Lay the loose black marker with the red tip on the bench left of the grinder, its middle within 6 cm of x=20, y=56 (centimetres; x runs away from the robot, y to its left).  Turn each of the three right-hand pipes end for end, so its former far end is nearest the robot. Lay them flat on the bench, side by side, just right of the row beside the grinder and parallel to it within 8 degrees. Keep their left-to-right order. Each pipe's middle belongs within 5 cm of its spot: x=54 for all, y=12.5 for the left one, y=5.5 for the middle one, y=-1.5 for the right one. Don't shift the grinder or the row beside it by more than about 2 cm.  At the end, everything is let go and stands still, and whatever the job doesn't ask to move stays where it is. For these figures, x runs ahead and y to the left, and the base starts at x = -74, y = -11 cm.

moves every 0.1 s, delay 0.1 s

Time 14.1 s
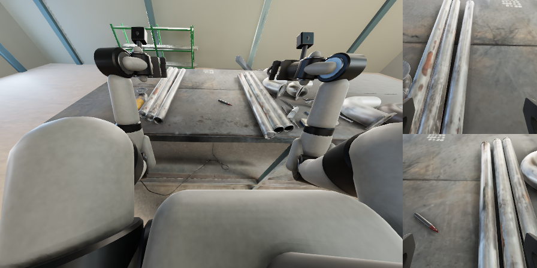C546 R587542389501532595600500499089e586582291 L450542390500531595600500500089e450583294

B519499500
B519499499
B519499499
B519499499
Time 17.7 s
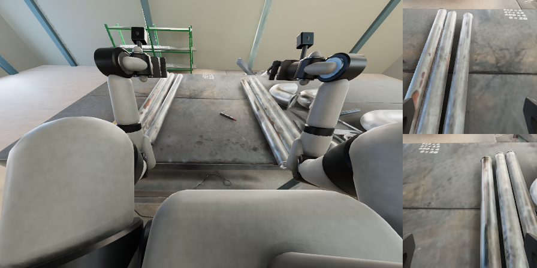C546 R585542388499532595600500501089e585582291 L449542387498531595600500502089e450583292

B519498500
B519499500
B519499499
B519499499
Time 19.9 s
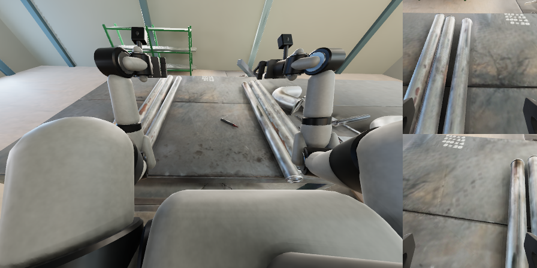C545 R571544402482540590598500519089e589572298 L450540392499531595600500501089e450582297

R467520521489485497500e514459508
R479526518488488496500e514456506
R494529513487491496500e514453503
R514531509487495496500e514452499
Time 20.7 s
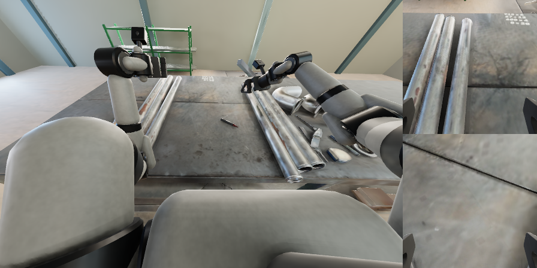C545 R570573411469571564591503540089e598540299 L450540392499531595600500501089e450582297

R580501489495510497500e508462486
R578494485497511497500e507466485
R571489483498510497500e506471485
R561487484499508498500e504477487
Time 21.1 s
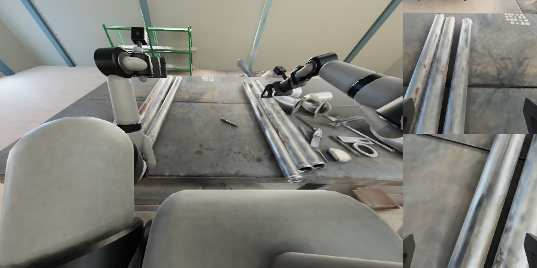C545 R601577406481578560596502528089e601527295 L450540392499531595600500501089e450582297

R546487487501506499500e503483490
R527491492501504499500e502489493
R509494497e501495497
R500495500
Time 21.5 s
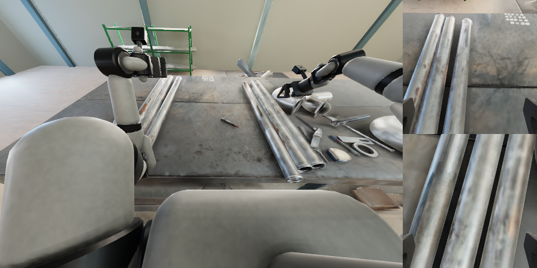C545 R618574401489578561598499519089e603521291 L450540392499531595600500501089e450582297

R497497501
R497498501
R497498500
R498498500
R497498501
R499498501
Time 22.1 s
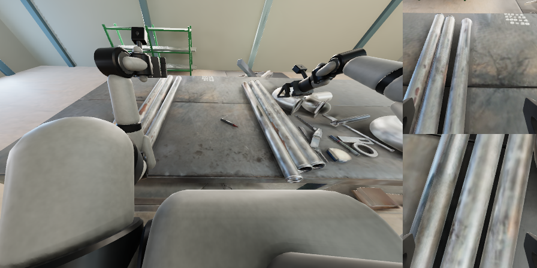C545 R617574401488578561598499519089e603521291 L450540392499531595600500501089e450582297

hold
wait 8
L502499502e502499501
L508499507500502499500e503497503
L519500515500506497500e505494507
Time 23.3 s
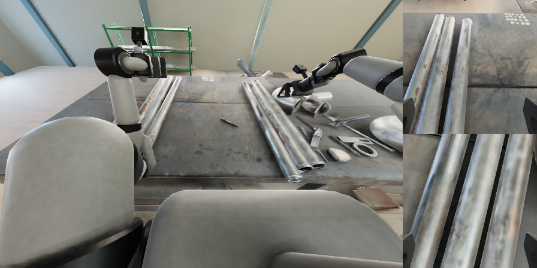C545 R617574401488578561598500520089e603521291 L450540393500531595600500500089e450581298

L529500524499509496500e508490510
L539499530499512496500e511487514
L549498533500515496500e514484516
L559499534500517496500e516482516
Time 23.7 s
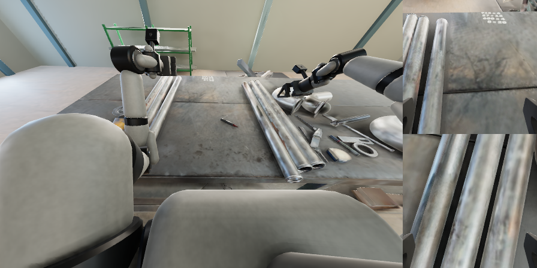C545 R617574401488578561598500520089e603521291 L463542403515532593599496486089e453578301

L570501533499519498500e518479518
L579501530499521501500e520475518
L587502524499524503500e522473518
L592507517499525505500e523471517
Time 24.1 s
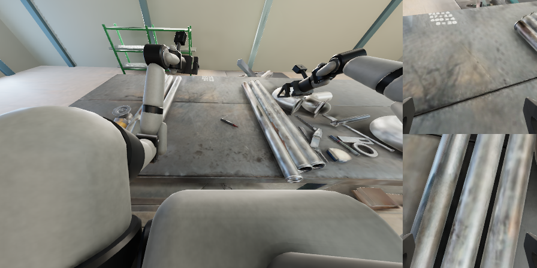C545 R617574401488578561598500520089e603521291 L492544415541534585591494459089e460570308

L594512508499526509500e524470515
L594519498498528512500e526468513
L589524489498529515500e527467511
L581530481498529518500e527467509
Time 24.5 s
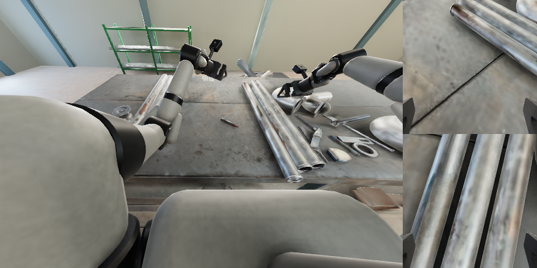C545 R617574401488578561598500520089e603521291 L530553417564545563569503427089e469559313

L569537474497528521500e527468506
L554541470496527524500e527468504
L538544468496526526500e526469501
L522543468496524527500e524471499
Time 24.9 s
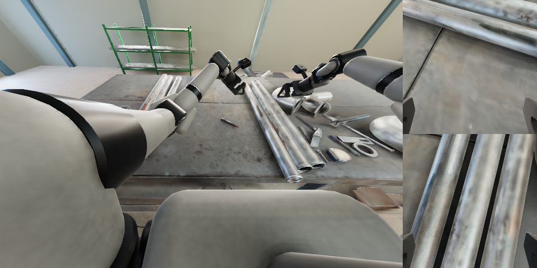C545 R617574401488578561598500520089e603521291 L555571407565568532532514406089e480547315

L506540470495521528500e523473497
L493535475495518528500e522475496
L484529479495515526500e520478495
L478522483495512524500e517481495
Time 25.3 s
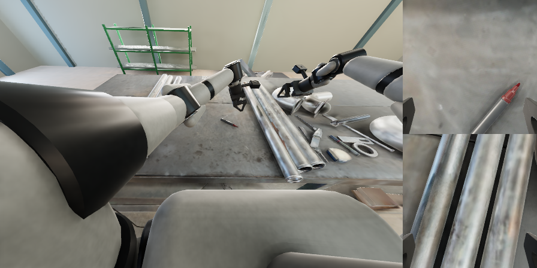C545 R617574401488578561598500520089e603521291 L556589395540591510498511401089e488538314

L475514487496509522500e515484495
L477508491497507518500e512487495
L483503494498505513500e510490496
L489501497499502508500e506493498
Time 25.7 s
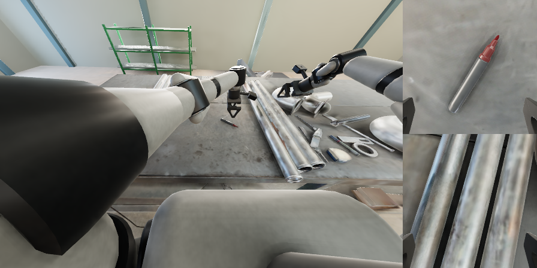C545 R617574401488578561598500520089e603521291 L547596390514599500485502401089e493533313

L496499498500501504500e504497499
hold
L501498499
L500498500
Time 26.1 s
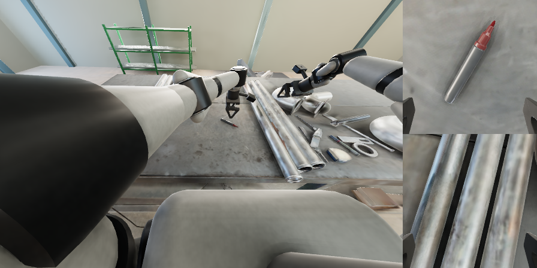C545 R617574401488578561598500520089e603521291 L544596389509600500483501401089e494531312

L501498499
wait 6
R500499500500500500476 L500510500503508500460
R500499500500500500476 L501521499506515499460
R500498500500500500488 L502527499508518496468
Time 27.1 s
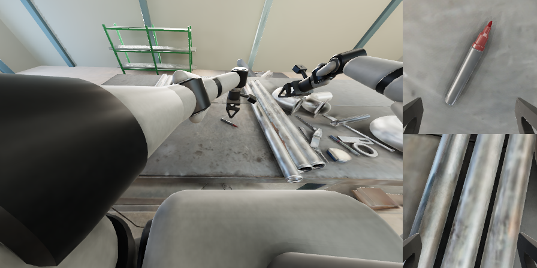C545 R617574401488578561598500520071e603521291 L546598389508600502475504403065e492533313

L497529501507517496488
L498526502505513496500
L502523501504508496500
L504520502503504498500
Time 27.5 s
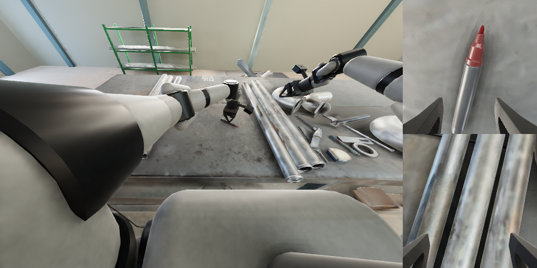C545 R617574401488578561598500520065e603521291 L546608388513599507455512411042e485539314

L504518502
L503511503
L505503501
L504500502501500498460
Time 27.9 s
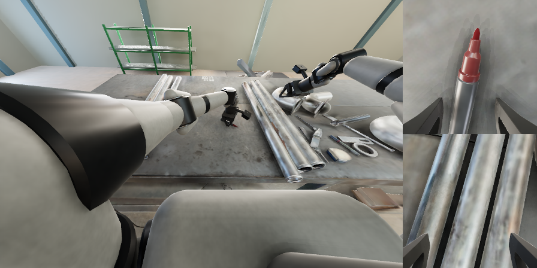C545 R617574401488578561598500520065e603521291 L546615388512599508453513413042e485543314

L503501502501500498460
L503500502501500498473
L502499502501500498488
L502498503501500498487
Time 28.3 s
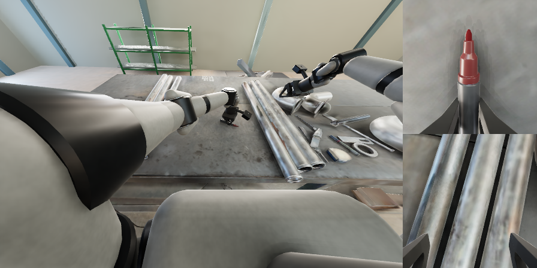C545 R617574401488578561598500520065e603521291 L546615388513599508453513413015e486543314

L502497502501500498487
L495484501
L490470499
L485462498
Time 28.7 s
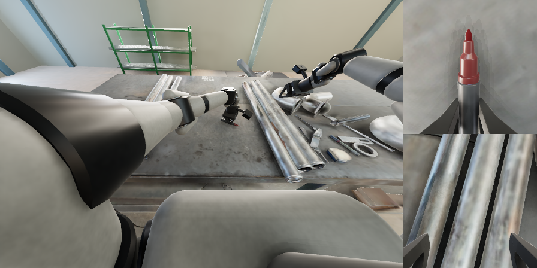C545 R617573401488578561598500520065e603521291 L547612388516598509452515413015e483542314

L482462497500498501490
L481465495
L487477496
L479485494499495501490
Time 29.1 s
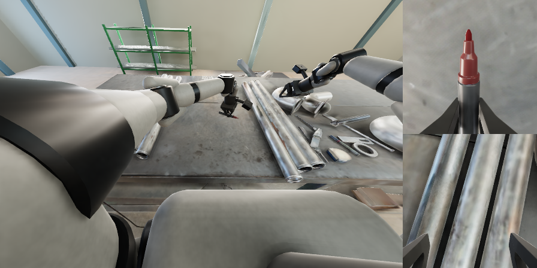C545 R617573401488578561598500520065e603521291 L541598388515598511454517413015e474536314

L471489489498491501490
L466490491498490501490
L463491494500488500490
L464495490500488500490
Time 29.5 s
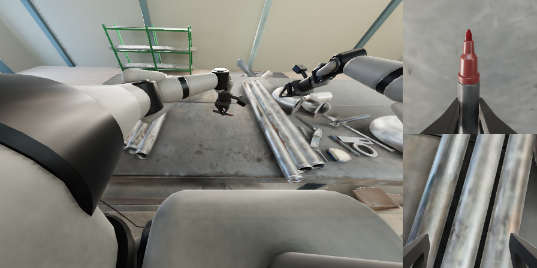C546 R616573398488578561598500520065e602520288 L530593382514598512465516408015e464531309

L462499489500487500490
L474498495500491500490
L474498494500491501490
L470498491500489500490
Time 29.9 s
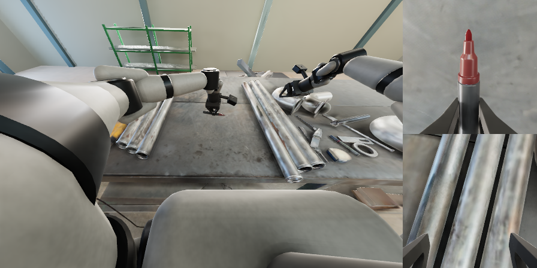C546 R616573398488578561598500520065e602520288 L517593379512598514480516403015e453529306

L464497488500487500490
L472499495500491500490
R499500500 L474500493499491500490
L472499490499489500490
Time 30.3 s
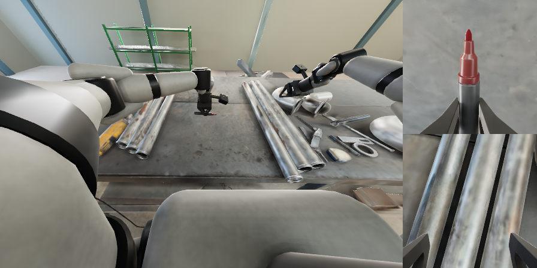C546 R616573398488578561598500520065e602520288 L506592377509598516494517402015e446528302

R498500500 L464498488500487500490
L473499493500491500490
R496503500500501500500 L475500492499491500490
R494506499500502501500 L472498491500489499490
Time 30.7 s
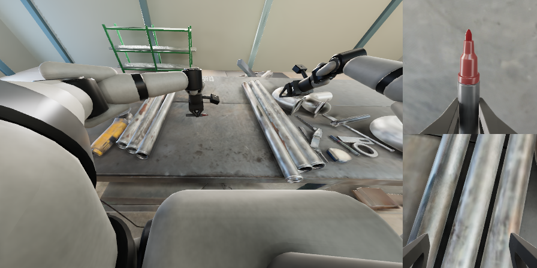C546 R616573398488578561598500520065e602520288 L495592374506598518508517402015e439527298

R493507499500503500500 L465497489500487499490
R497507498 L473499494500490500490
R499508498 L476499492500491500490
R498508498499503500500 L473497490500489499490
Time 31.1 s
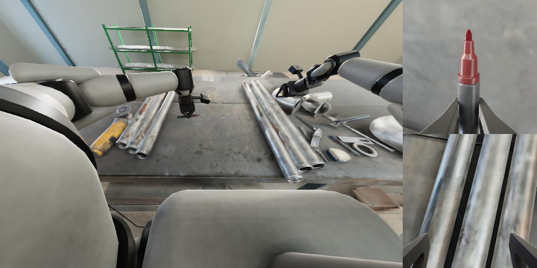C546 R612574399488578562598500518065e602521288 L483591371504598519522518404015e433526294

R495510498499503500500 L464497489500486499490
R496508498 L473499493499490500490
R496508498500502500500 L477500491499492500490e491494490
R495509498500503500500 L473498490499489500490
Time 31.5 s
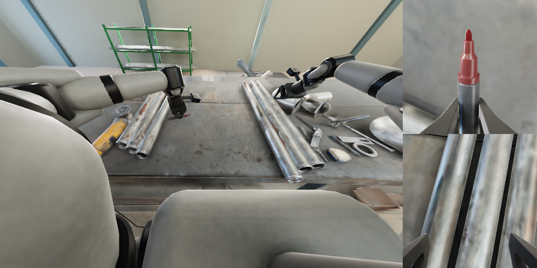C546 R610576399490578562599500516065e602522288 L472591368502598520536518409015e428526290

R493511498500503500500 L462497489500486500490
R498508498 L475496494501491500490
R498507498500502500500 L477500491499491500490
R497507499500503500500 L472500489499489499490
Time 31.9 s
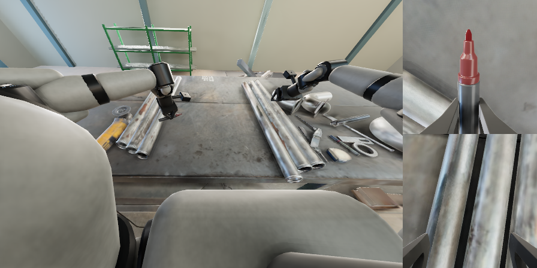C546 R608579399492578562599500513065e603523288 L461590366498598521549519415015e424526285

R494510499499503500500 L464498488500486500490
R496508499 L474499492500491501490
R495507499500502500500 L478500491499492500490e494492490
R492508499 L473498490499489499490e493491488
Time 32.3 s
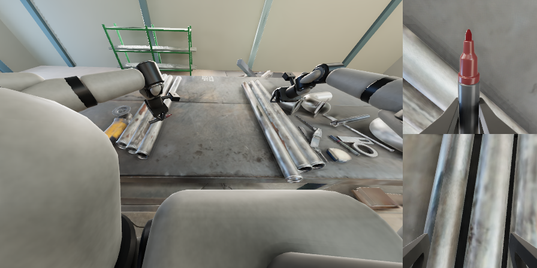C546 R608581399495578562600499509065e603524288 L450590362495598520561519423015e420526281

R491511499500502501500 L461496490500486500490
R496508498 L472496494500490500490
R495508498500502500500 L475501490499491500490
R493508499500503500500 L473501489499489500490
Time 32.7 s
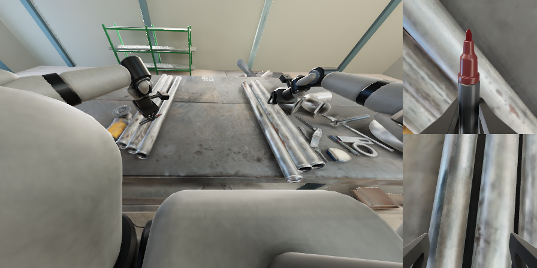C546 R605584398496578563600500507065e603526288 L439589360493598520572519433015e417524277

R493510499499503500500 L461499488500485501490e494491487
R496508499 L476499491499491500490e498488491
R493508500500501501500 L474497492500491500490
R493509499500503501500 L471495493501489500490
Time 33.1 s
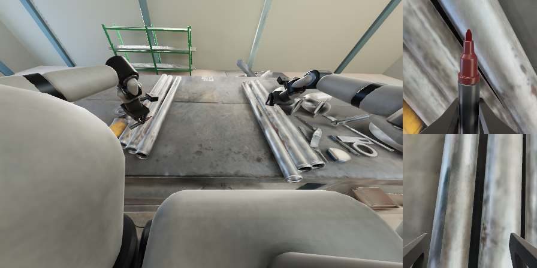C546 R603586399498578563600500504065e603527289 L428590356489598518581519445015e415523274

R491511498500503500500 L462497490500486500490
R493508499 L474501491499491500490e500490493
R492508499500501501500e496496503 L476499491499491500490e501488494
R493508499500503501500e495495503 L472495492500488500490
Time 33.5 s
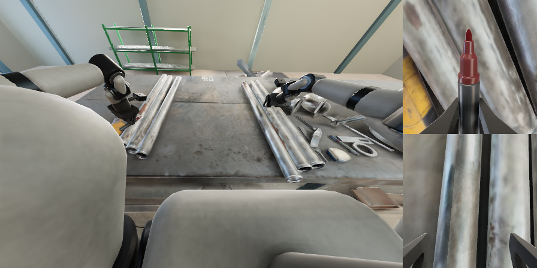C546 R601590398499578563600500502065e603528289 L417590353487598516588519457015e414522271

R493507500500503500500 L463492493501486501490
R495498503 L475495494501491500490
R495501501500502500500 L477500490499491500490
R494504500 L471499490499488499490e502491497
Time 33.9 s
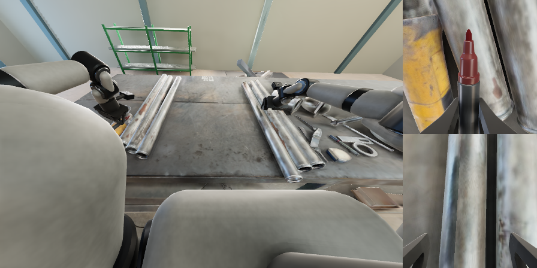C546 R599593398501578562600500499065e601528290 L406588351483597515593521470015e414520269

R492506501500502501500 L465497491500486500490e503490498
R495504500e495494503 L477494495501491500490
R496504499e494492502 L485493498502494500490
L485497497501494499490
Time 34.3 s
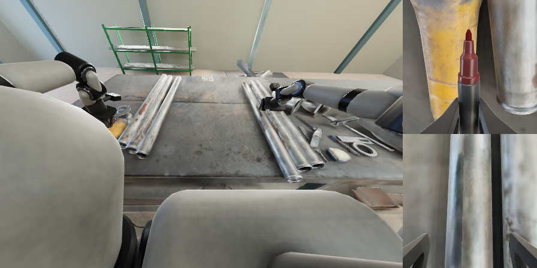C546 R597596397502579561600500497065e600528291 L394589347481597511597521484015e414518268

R498492504 L483497497500493500490
R498496502501501500500 L486498496500494500490
R498500500 L490498496500496500490e503493501
R498500500e495492502 L493499497500497499490e504492501
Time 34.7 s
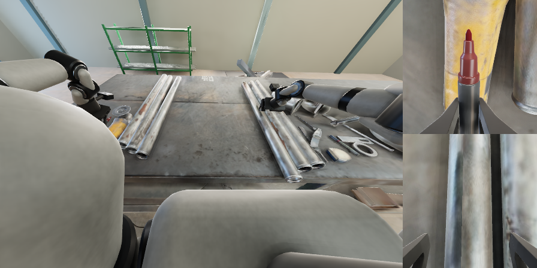C546 R597595398502578562600500496065e599527291 L388588345479597511597522492015e414518268

Re494491502 L495497499501497499490
R500496501 L498495503502498498490
R499495502 L496498500500497499490
R500499500 L494498499500497499490
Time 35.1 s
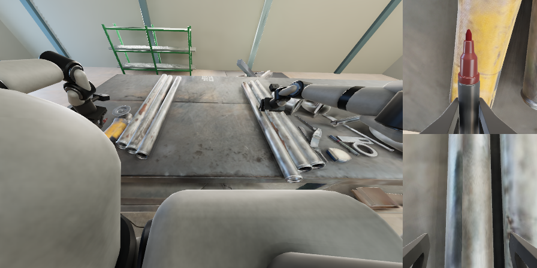C546 R597595398503578562600499496065e598526291 L385588344479597509598522496015e415517268

L498498500
Re494492501 L500498500
Re495493502 L501498500e503494501
R499497501 L501498500e503494501
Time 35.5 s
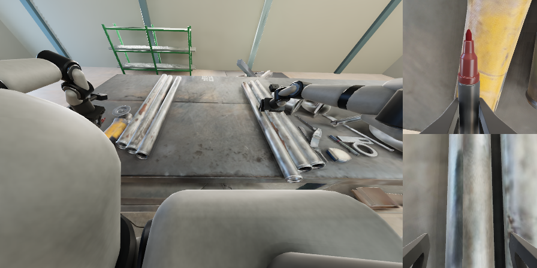C546 R597596397504579562600499495065e597525292 L383588344478597509598522498015e415517269

R499496502 L503497501
L505497503
R501502498 L504499501
L503499500
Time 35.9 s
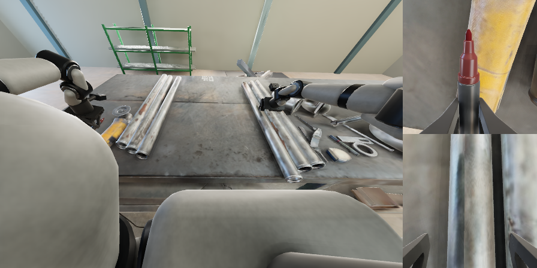C546 R596595398503578562600499496065e597524292 L383588344478597509598522499015e415516269

L502499500
R500498501
hold
hold
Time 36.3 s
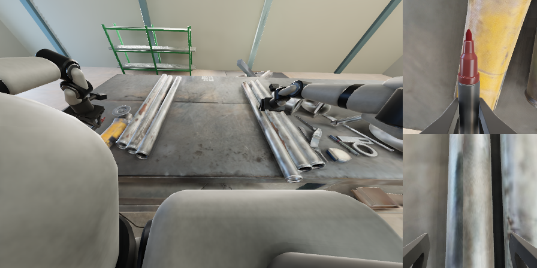C546 R597595398504578562600499495065e597524292 L383587344479597509598521498015e416516269

hold
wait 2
R499508500 L485498496500494500490
R499518499 L471498492500489500490
R499524498498500500500 L461496490500486501490
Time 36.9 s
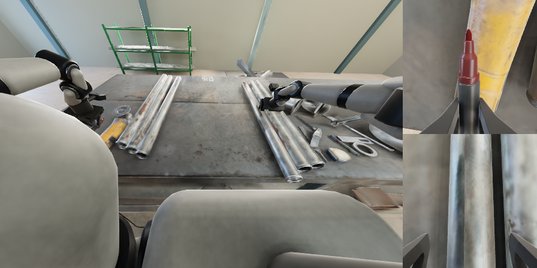C546 R596595399503577563600500495065e596525292 L381588344480598509598520502015e416517270

R499525496497500500500 L460499489499487502490
R499517498 L464503490499488501490
R499510500e493499504 L467504490499489501490
R499507500e492496504 L469511491499492501490e508505516
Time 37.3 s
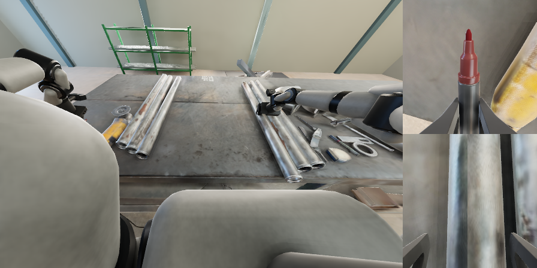C546 R595603398503579562600500495065e595528294 L366587340478597505596521520015e417519274

R496504500 L472519492499496501490e508507516
R493497504 L475522494499498501490
R495501503 L479525496
R496507501 L480530494
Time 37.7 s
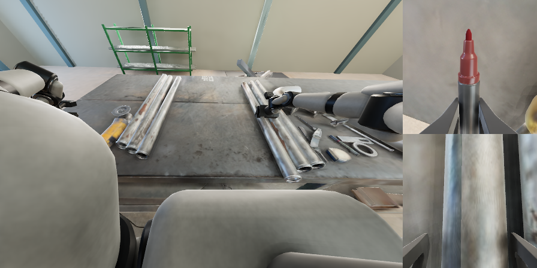C546 R594607398503579561600500496065e594528295 L355594337477597504594521526015e419523280

R499507500 L486526494
R499507499e494499504 L492527495
R499508498e493498504 L494530497
R499504500499500500460 L495527497
